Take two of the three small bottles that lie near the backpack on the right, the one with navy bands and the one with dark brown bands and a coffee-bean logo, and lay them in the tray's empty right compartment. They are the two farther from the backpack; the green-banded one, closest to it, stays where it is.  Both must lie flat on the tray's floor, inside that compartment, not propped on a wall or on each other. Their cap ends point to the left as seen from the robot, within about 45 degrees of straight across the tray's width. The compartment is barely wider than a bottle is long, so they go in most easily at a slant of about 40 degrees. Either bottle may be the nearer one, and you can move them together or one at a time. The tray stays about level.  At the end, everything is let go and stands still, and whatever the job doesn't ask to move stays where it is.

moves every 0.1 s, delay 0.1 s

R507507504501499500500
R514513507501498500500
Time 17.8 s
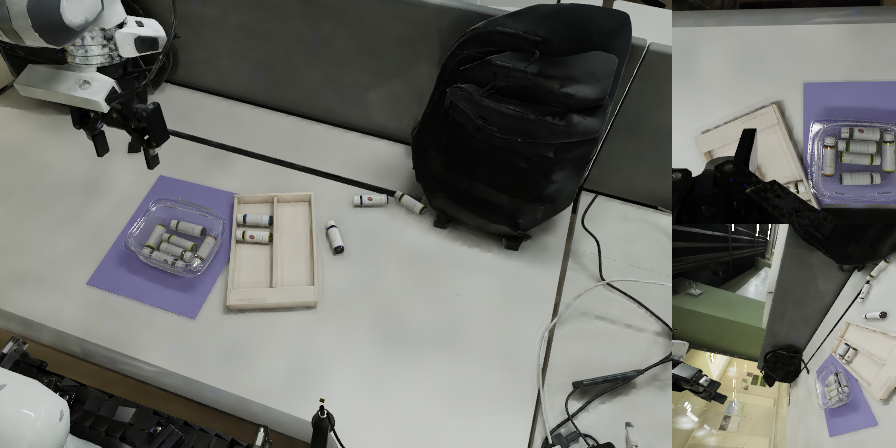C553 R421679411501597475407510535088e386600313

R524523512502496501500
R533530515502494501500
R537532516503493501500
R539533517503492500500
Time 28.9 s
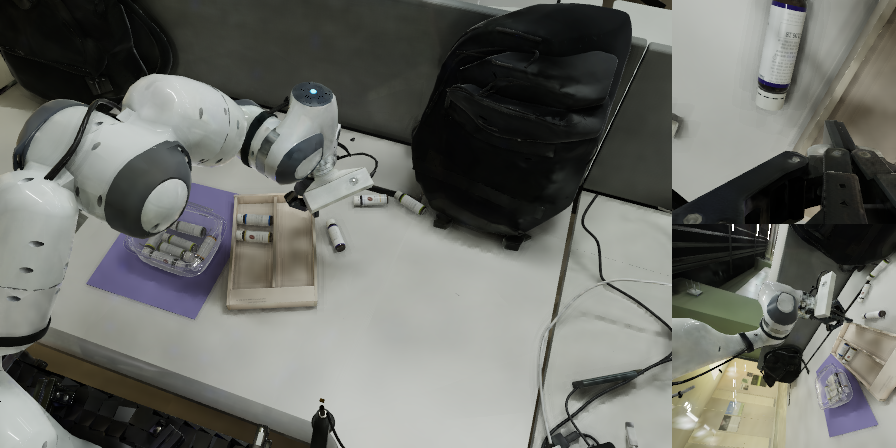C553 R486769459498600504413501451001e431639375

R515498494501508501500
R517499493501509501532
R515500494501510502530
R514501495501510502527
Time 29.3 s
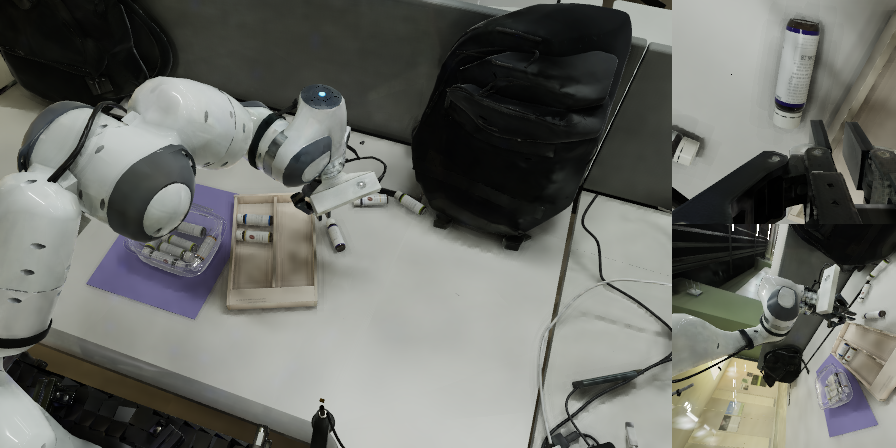C553 R491769457499600505410501456021e432639374

R513501496501510502517
R511501496501509502508
R507500498501508502500
R506502499500506502500
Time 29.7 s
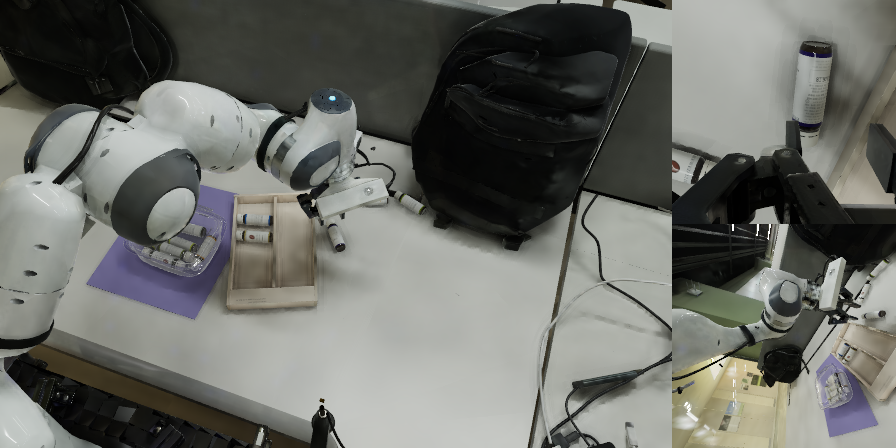C553 R495769455499600505407501463044e434640374

R505504499500506502500
R505505499501505502500
R504505499501505502500
R503504500501504502500
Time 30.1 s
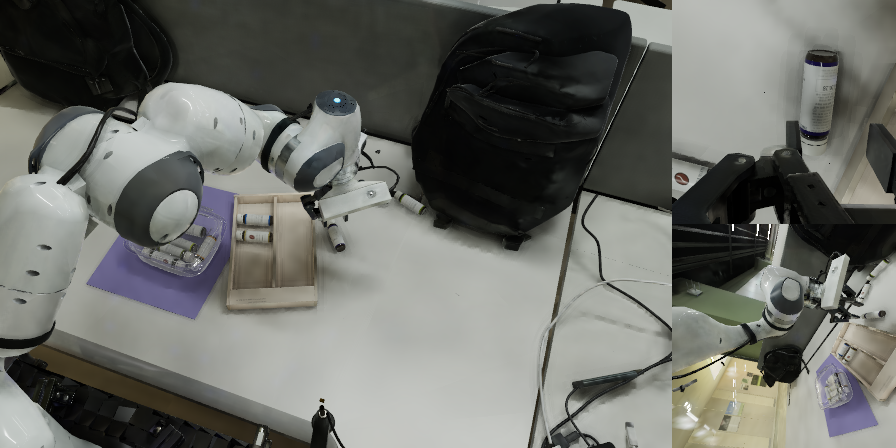C553 R497770454499600505406501466044e435641374

R502501501501503501500
R501500502501503501500
R500499502501503501500
R500499501501503501500
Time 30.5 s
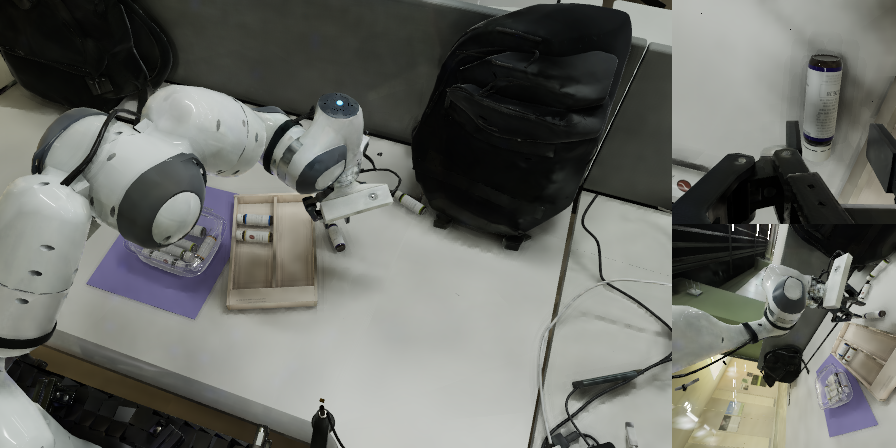C553 R497771454499600505406500466044e435642374

hold
hold
hold
hold
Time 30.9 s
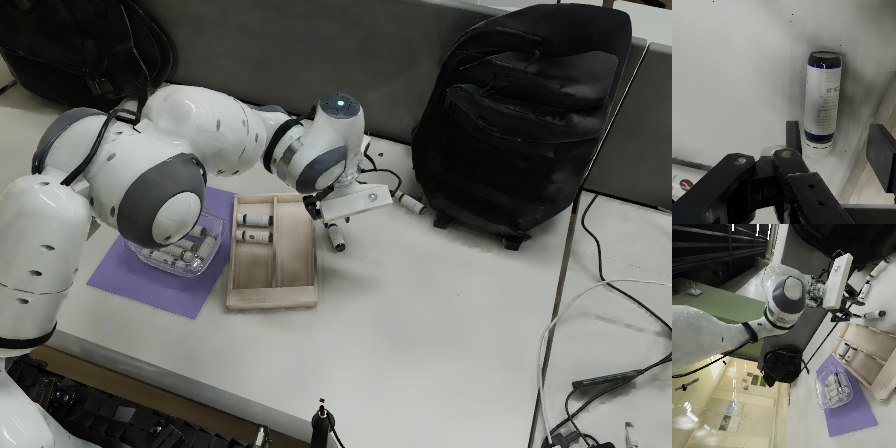C553 R497771455498600505405500468044e435642374

hold
R500509500
R499519501
R499526502
R500528503
R501526505
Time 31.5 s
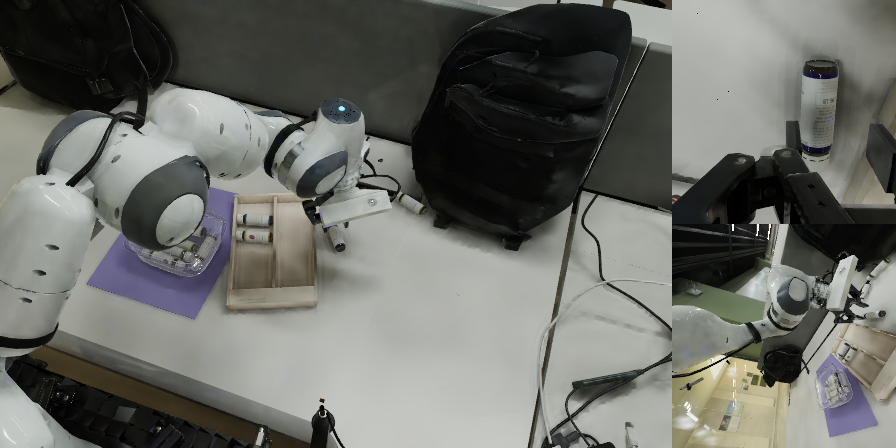C553 R497775453497600504405498469044e436644375

R503519507
R503514508503500498500
R503511509503500498500
R502510508503500498500
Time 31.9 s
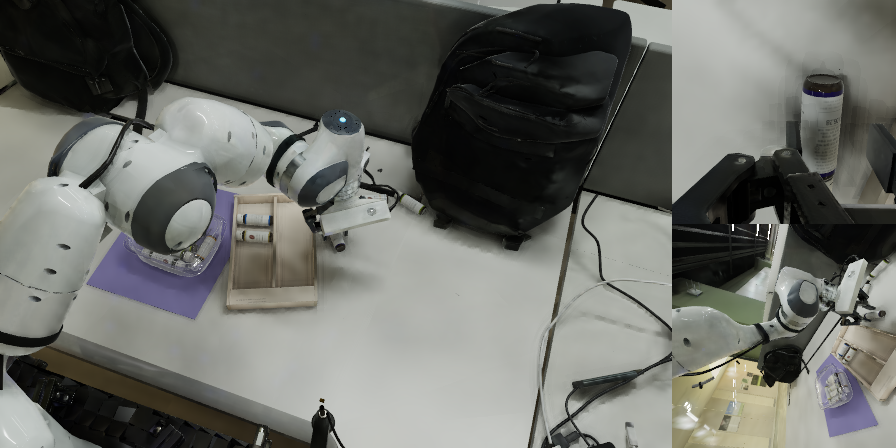C553 R497781453496600503405497469044e437648376

R502509508502499498500
R501509508502499498500
R501510508502499498500
R501509508503499498500
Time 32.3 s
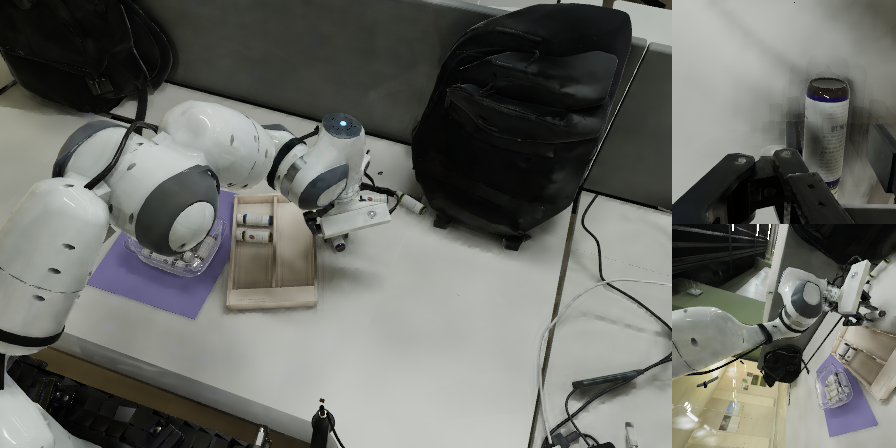C553 R497783453496600503405497469044e438650377

R501507508503499498500
R501505507503499498500
R501503507502499498500
R501501507502499498500
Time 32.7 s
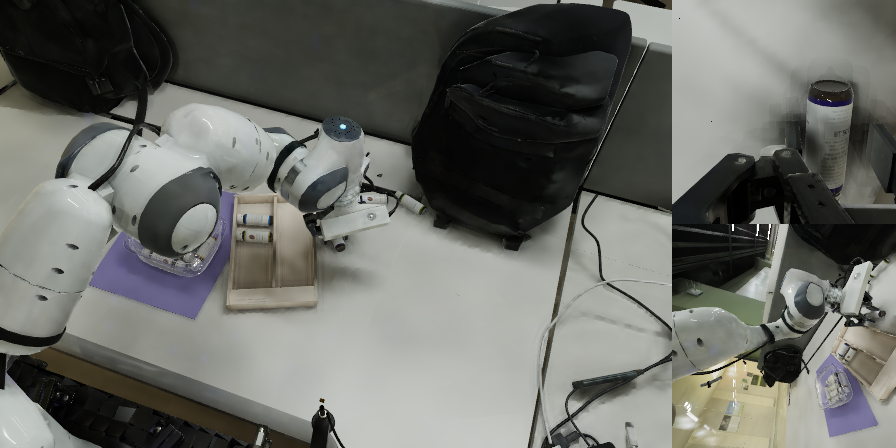C553 R497785453496600503405498469044e438651377

R501501507502499498500
R501501506
R501502505
R500502503
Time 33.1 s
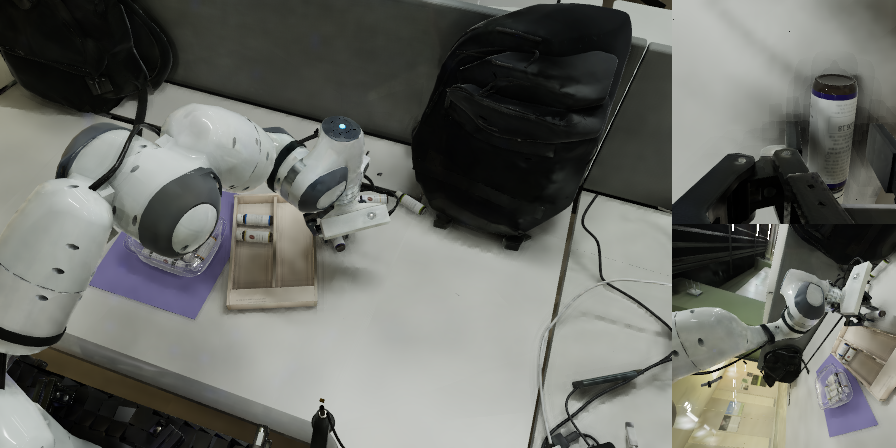C553 R497785455497600505405499469044e438651377

hold
hold
hold
hold
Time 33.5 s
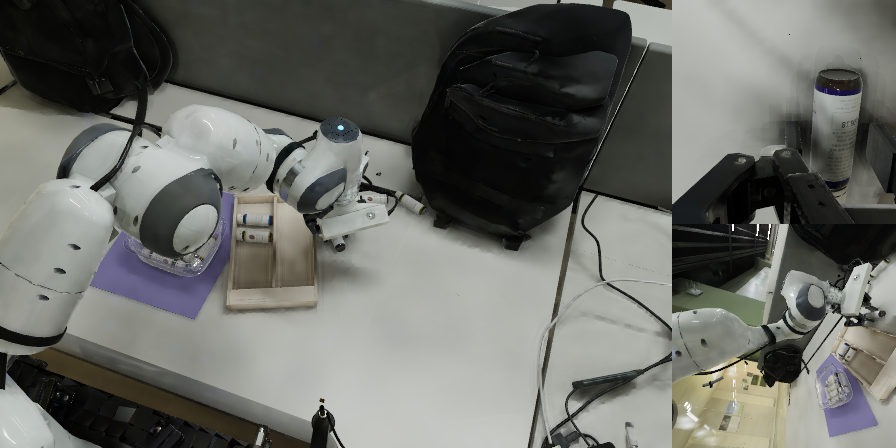C553 R497786455498600506405499469044e438652378

hold
hold
hold
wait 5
R500499499500500500460
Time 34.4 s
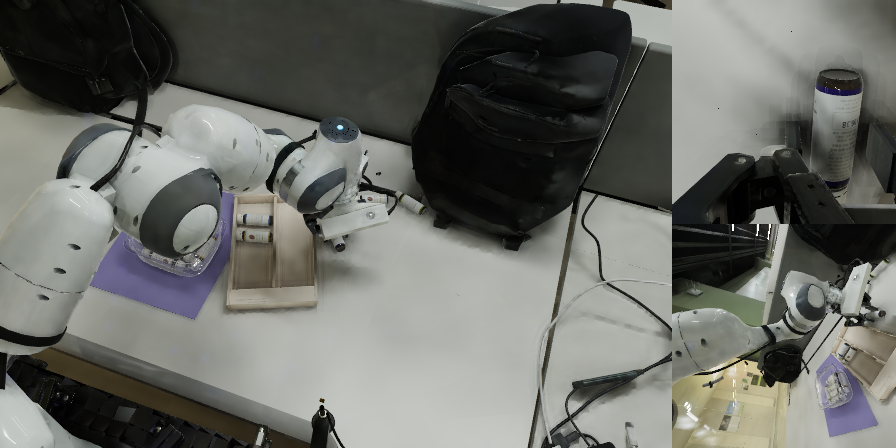C553 R497786455498600505405500468044e438652378

R500499499500500500460
R500499499500500500460
R500499499500500500469
R500499499500500500477
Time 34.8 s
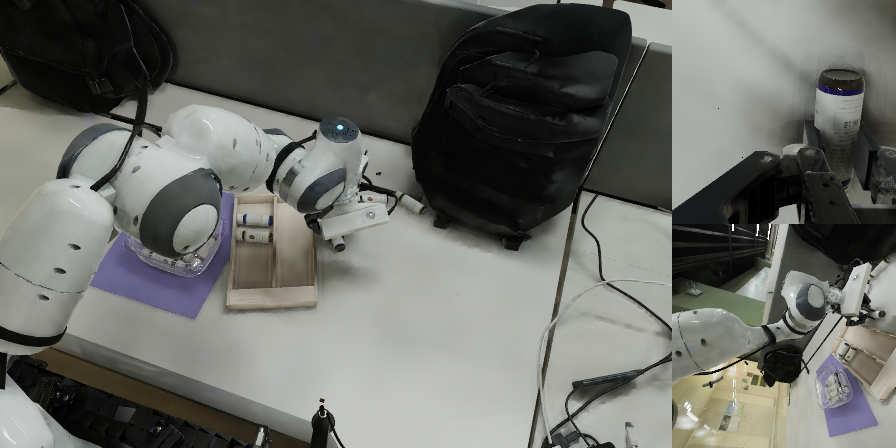C553 R497786455498600505405500468023e438651377

R500499499500500500477
R500499499500500500477
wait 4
R499489498
R498480497
R494460495500498500490
R489444492500495501490
R474447494499489501490
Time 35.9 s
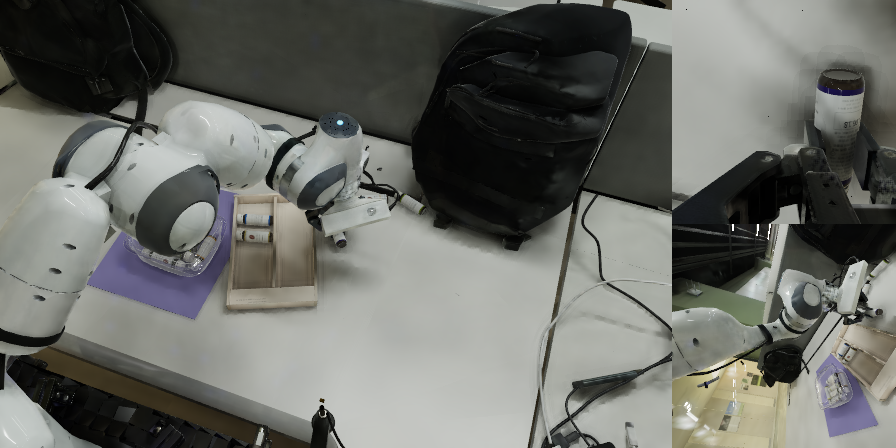C553 R498781456499600507405501468022e437648377

R460456496498483502490
R455471497498483503490
R450487500498481503490
R452497501497482502490
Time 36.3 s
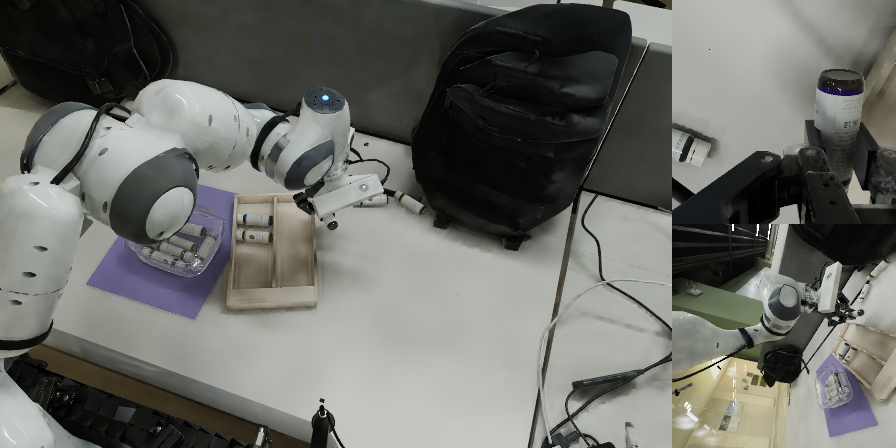C553 R490768458499600507410502456022e433639373

R456502502498482502490
R469501501498487501490
R478504501499491501490
R485506501500493500490
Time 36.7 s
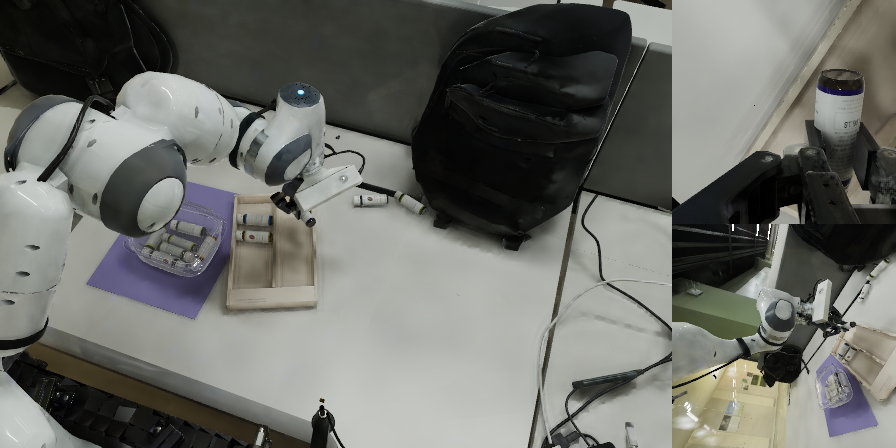C553 R479769459497600505418500443022e430636374

R487509501500494500490
R488510502501495500490
R489510504501495500490
R492508504501496501490
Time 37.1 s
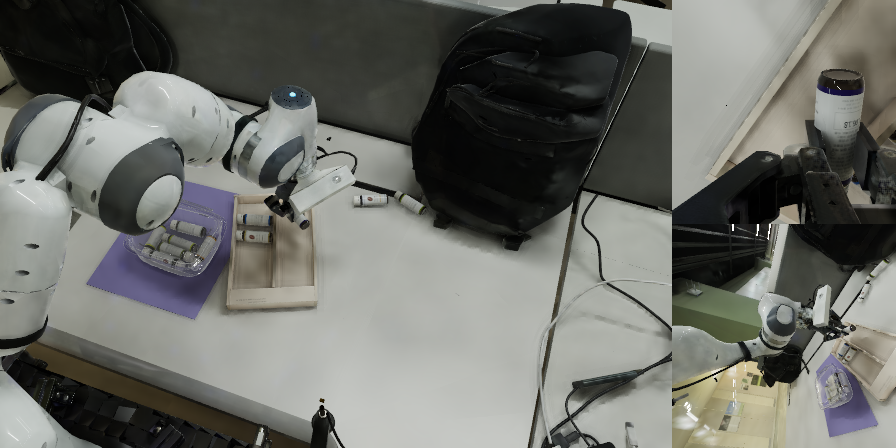C553 R475771458497600504421500439022e429636374

R495509504501497501490
R497511505
R498513505
R498514505
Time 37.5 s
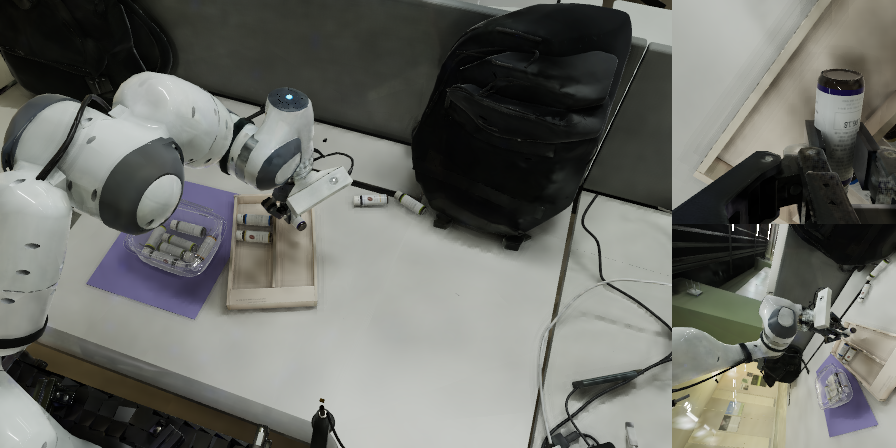C553 R474773458496600504422500438022e429636374

R499512505
R499509506
R500506506
R500504507
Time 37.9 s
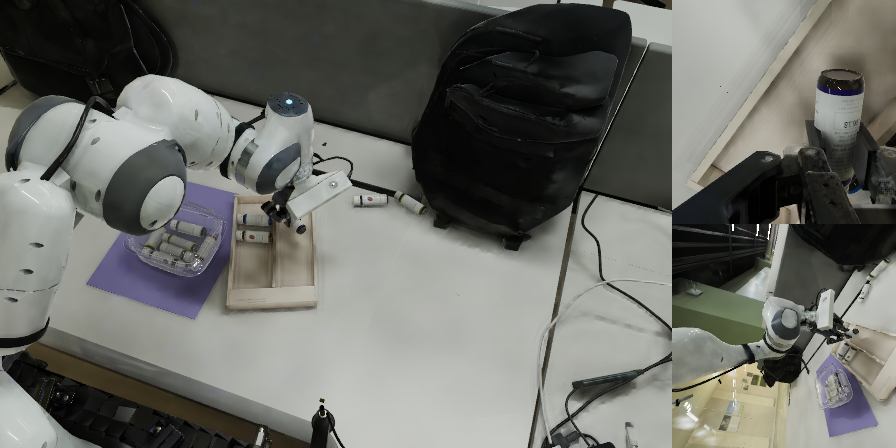C553 R473775458496600504422499438022e430638375

R500504507
R500504507
R500504506
R501503505
R502502504
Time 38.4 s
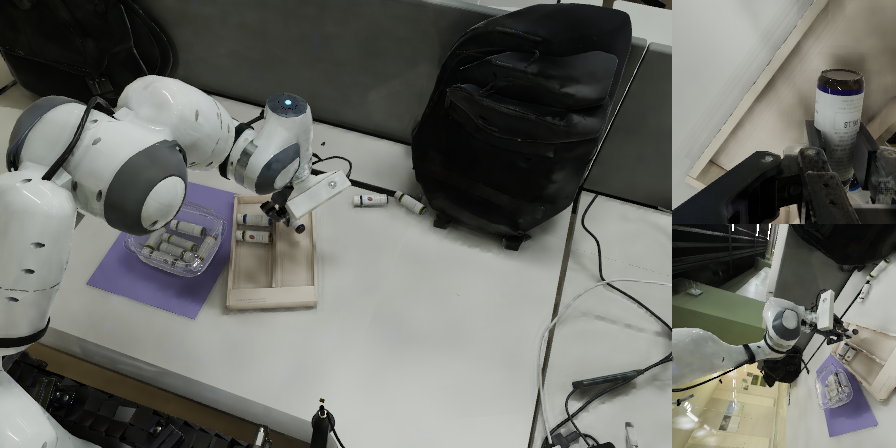C553 R473776459496600504423500437022e430638375

R503501502
R502500501
hold
hold
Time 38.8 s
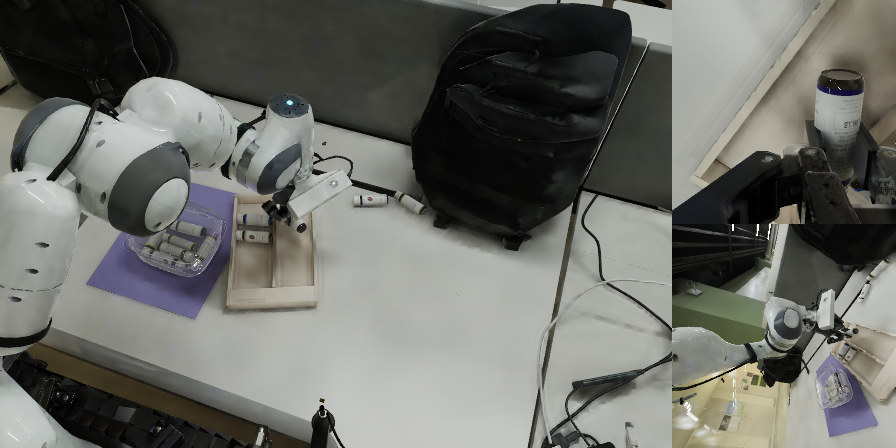C553 R474776460496600505423500437022e430639376

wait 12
R500502499
R500505500
R501507501
R501510502
R501512503
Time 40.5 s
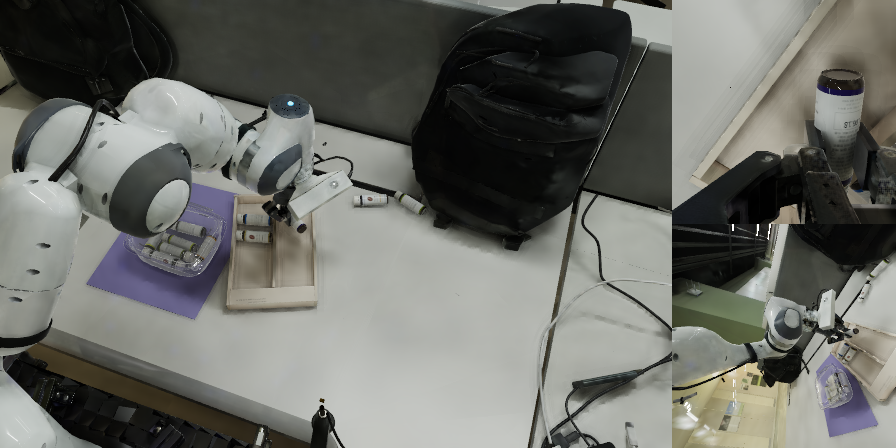C553 R473777460496600505423500437022e431640376

R502511504
R503512505
R503512506
R504511506
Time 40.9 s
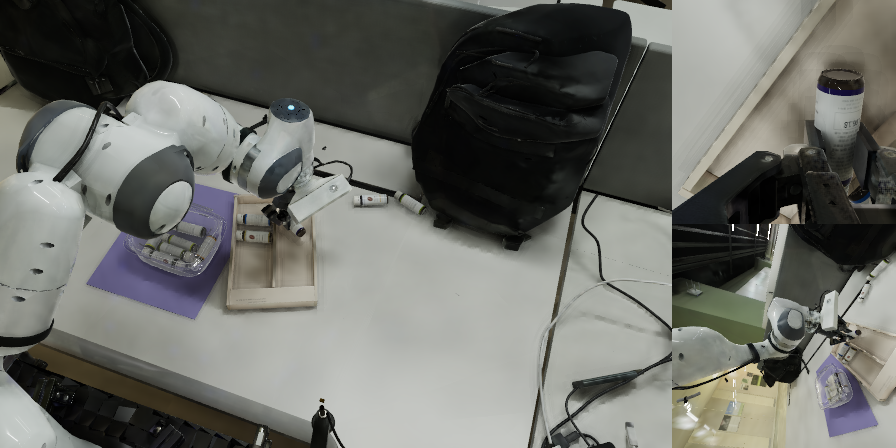C553 R473779459495600504423499436022e431641376

R504511507
R504511507
R504511507501498498490
R504510506501496498490
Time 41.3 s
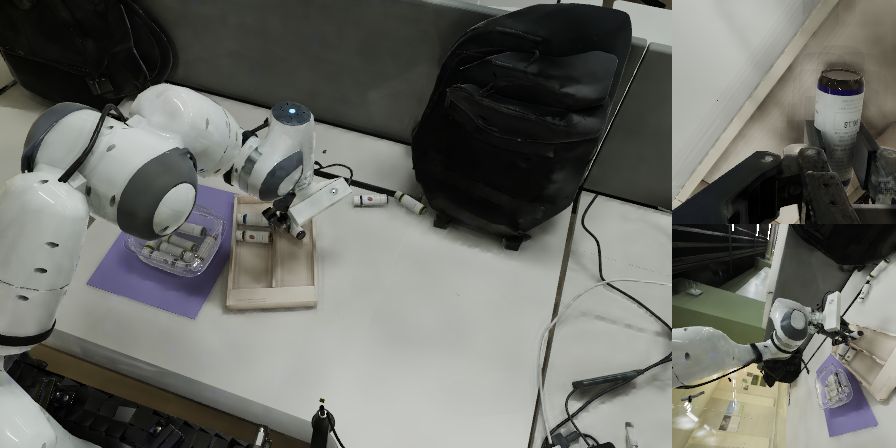C553 R473782459494600503423498436022e432642377

R503509506502492498490
R503508506502488499490
R502506507503485499490
R503505507503484499490
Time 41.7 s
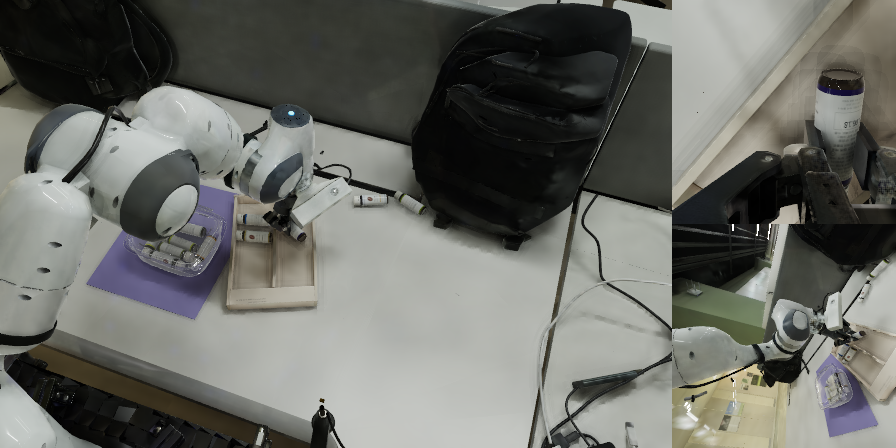C553 R473783458495600502429498430022e432643377

R503505506502487499490
R504504506502490500490
R503504506502494500490
R502504506502497500490
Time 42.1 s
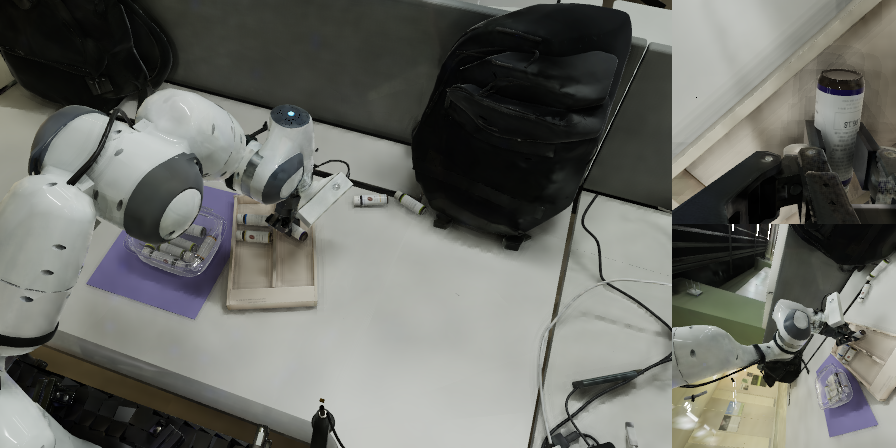C553 R473784458495600502438499422022e433644377

R502504505
R502503506
R502503506
R502503505
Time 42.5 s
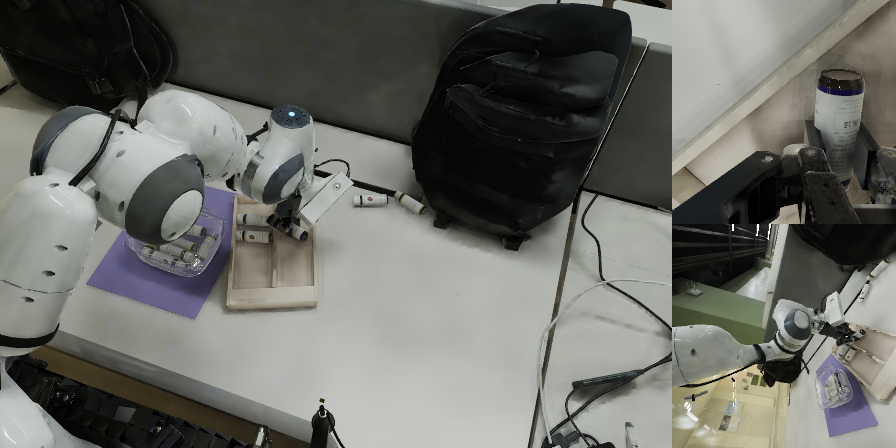C553 R473784459495600502439499420022e434644377

R502503504
R502502503
R501501502
hold
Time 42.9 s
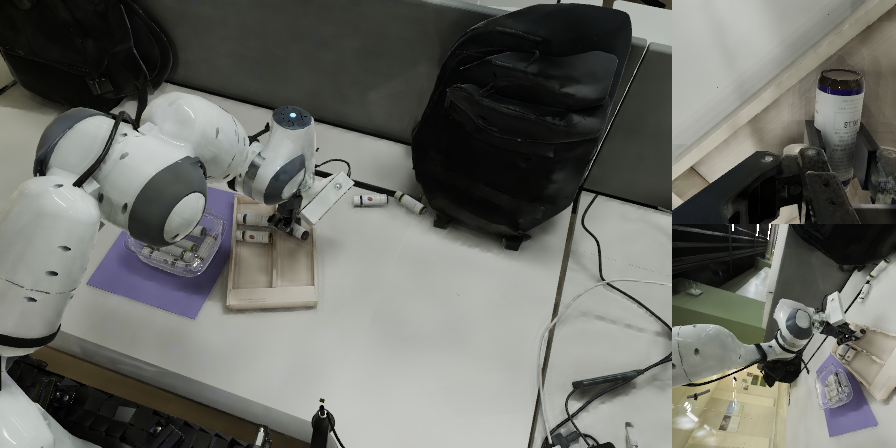C553 R473785460495600504440500420022e434645377

hold
hold
hold
R500499499500500500517
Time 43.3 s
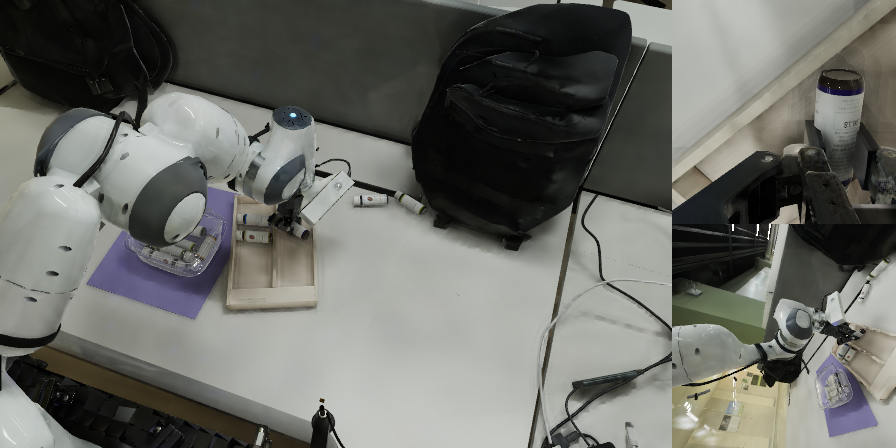C553 R474785460495600504440500420022e434645377

R500499499500500500517
R500493499500500500517
R500486499500500500510
R500471498
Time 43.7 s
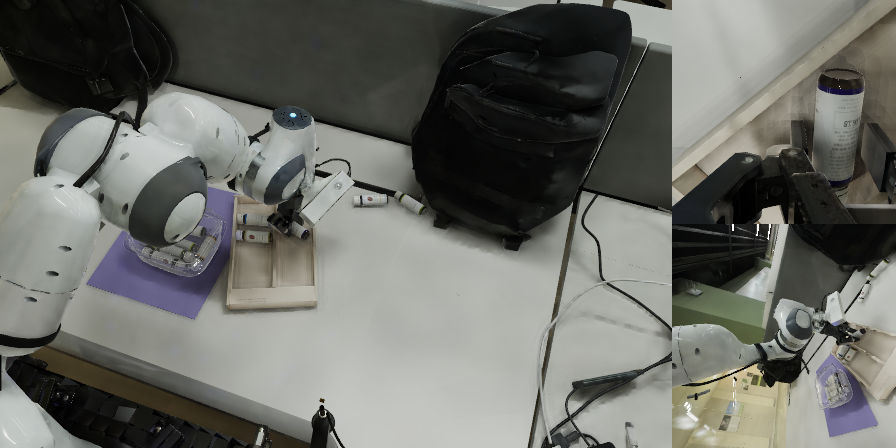C553 R474785460495600504439500420039e434645377

R499456497
R507449499498493496500
R514447498497486493500
R523460500495481490500
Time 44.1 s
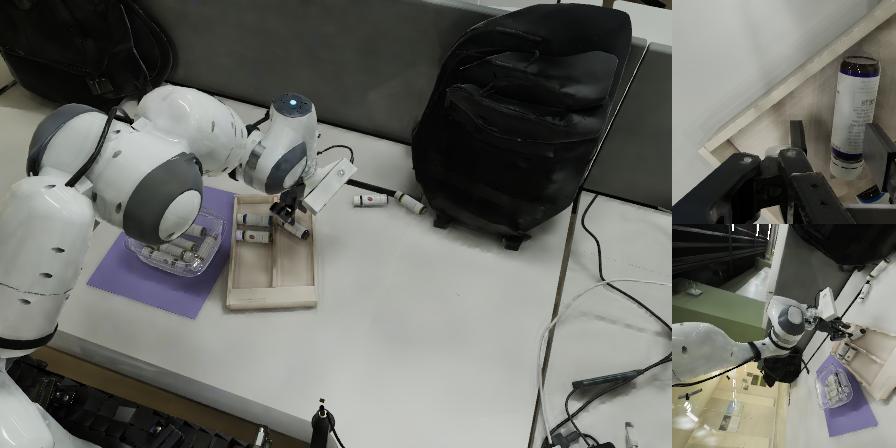C553 R476776464498600507442504419039e433642376

R530475504495478489500
R535489506494477488500
R538499509494477487500
R539505512494477486504
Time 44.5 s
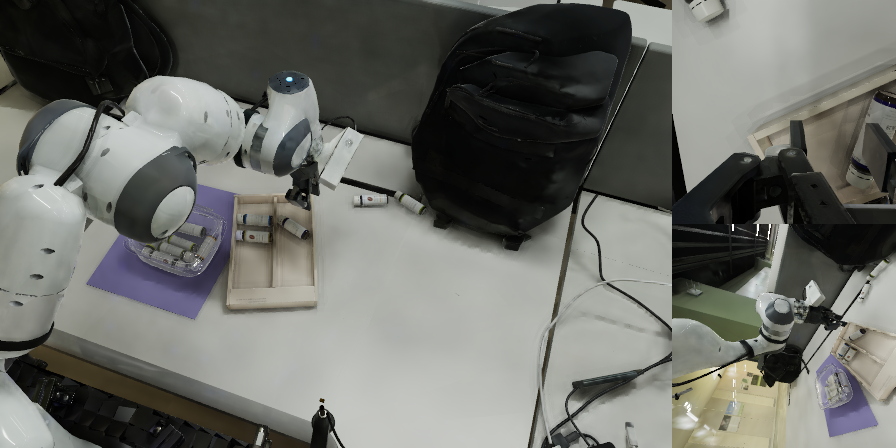C553 R485767466509599506462509408039e433640375

R540508516495476486500
R541508521495476485500
R541507523497477486500
R533506520498483489500
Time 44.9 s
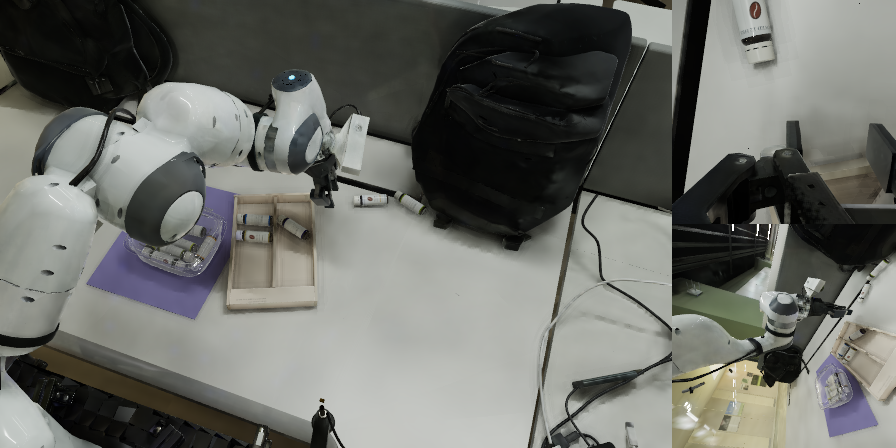C553 R497769469521598506487509401043e434645377

R529505518498487491500
R526504516499491493500
R523502516499493494500
R521502514499494495500
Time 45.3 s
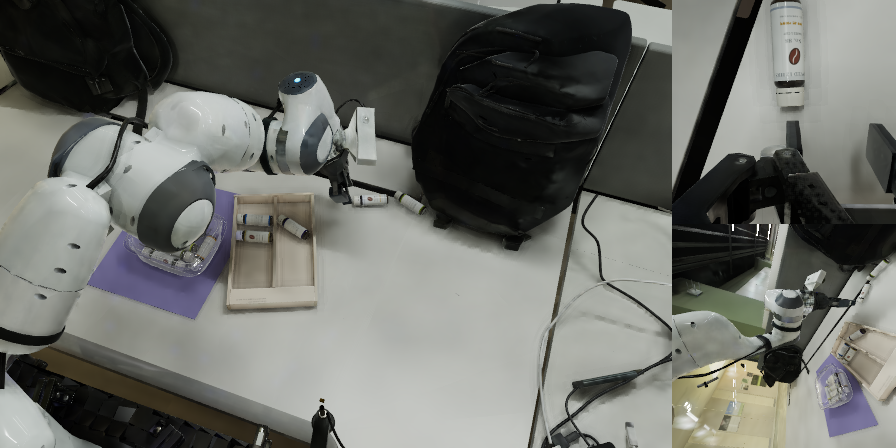C553 R505770473527596508501508400043e436651379

R517502513499495496500
R513501509499496496500
R511501508499498497500
R511501507
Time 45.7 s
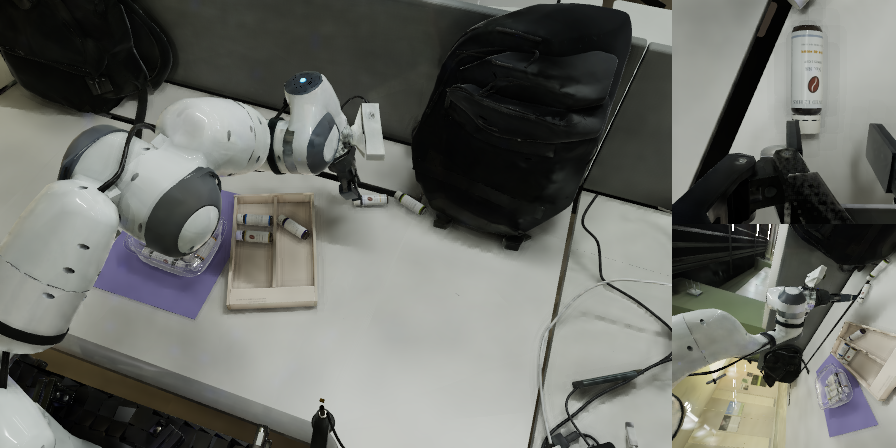C553 R509771476530595510506508401043e437655380

R511501507
R512501506
R510501504
R507501502
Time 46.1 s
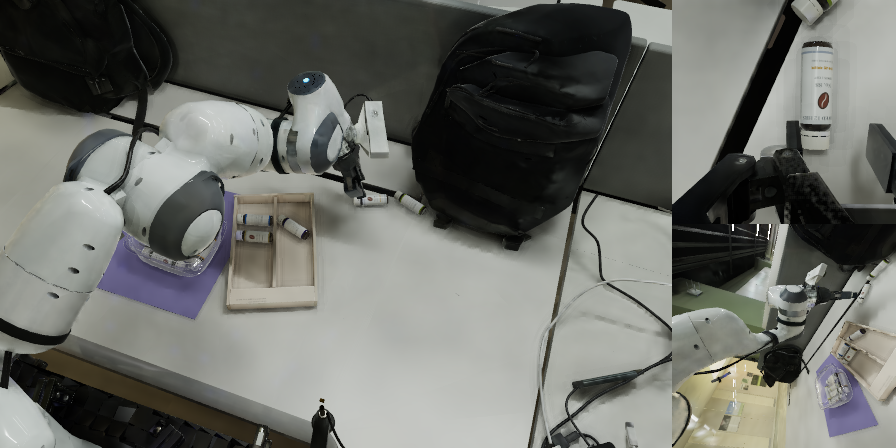C553 R512771478531594511507509401043e438658380

R504501501
hold
hold
hold
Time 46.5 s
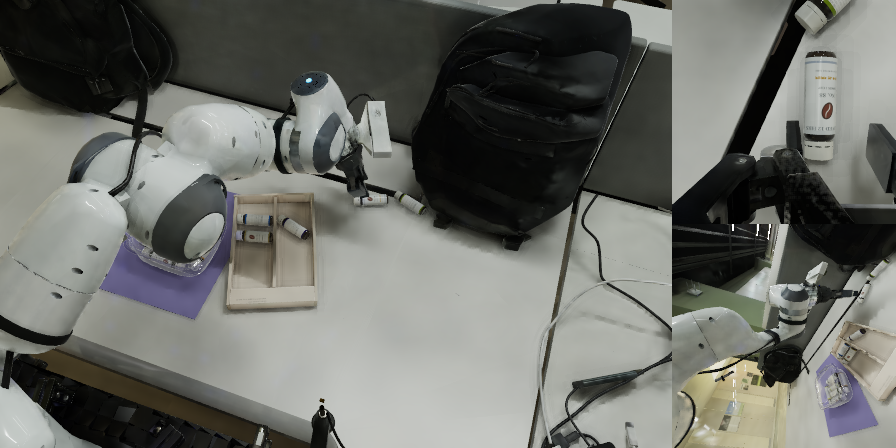C553 R513771478531594511507509401043e438659381

hold
R498500501
R497500501
R498500500
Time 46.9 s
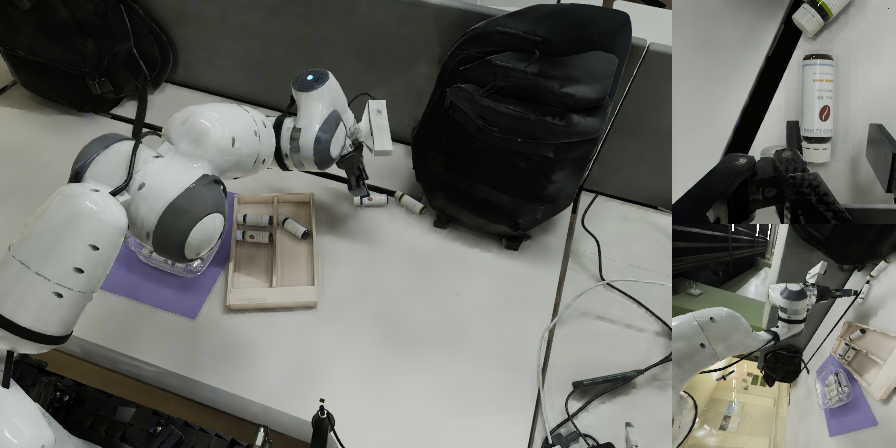C553 R514771478531594509507508401043e438660381

hold
hold
hold
hold
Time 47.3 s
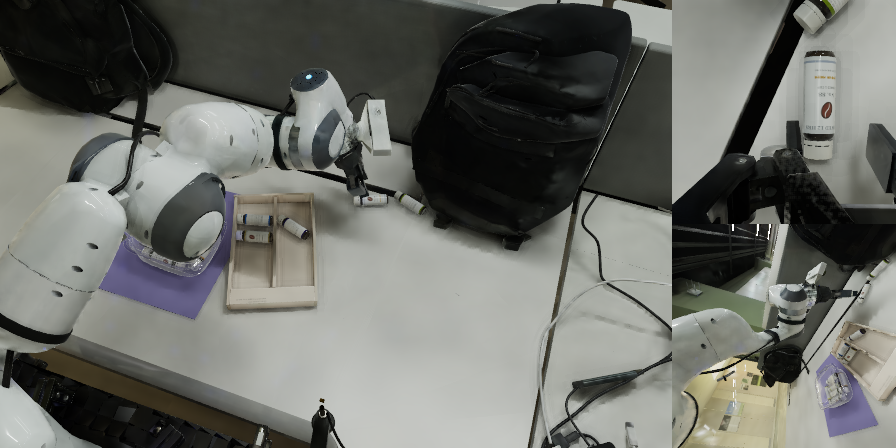C553 R513771479531594509507507400043e437660382

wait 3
R502508501
R505517503
R508523504
R510526505501500499500
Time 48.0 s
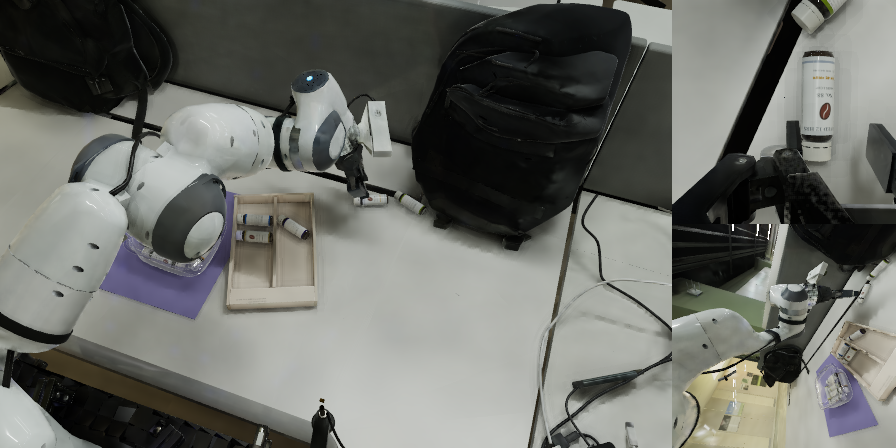C553 R514773478531595509507507400043e438661382

R511524506
R510518507
R509513508
R508510507
